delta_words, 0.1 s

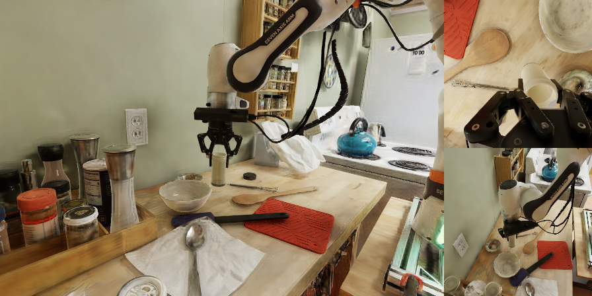R 0 220 706, 0 100 0, -99 0 15, 48. Camera 317, 1 23 97, 100 -4 0

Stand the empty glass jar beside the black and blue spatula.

R right 1 down 23 tipaway 0 close 40
